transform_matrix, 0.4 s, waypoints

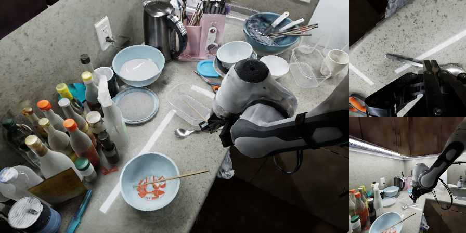R 605 83 94, 19 -1 -98, 11 99 1, 5. Camera 305 420 790, 49 -30 -82, -53 -85 0
matrix: -0.977 0.105 0.187 0.605 0.106 0.994 -0.006 0.083 -0.186 0.014 -0.982 0.094; gripper: 0.005

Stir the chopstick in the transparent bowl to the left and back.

matrix: -0.960 0.184 0.212 0.618 0.181 0.983 -0.036 0.087 -0.215 0.004 -0.977 0.084; gripper: 0.000
